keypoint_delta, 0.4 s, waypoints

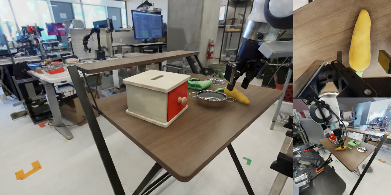R 320 190 533, -6 98 21, -96 0 -29, 62. Camera 235, -1 38 92, 100 3 0

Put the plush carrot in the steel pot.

R495521508503501500495501498
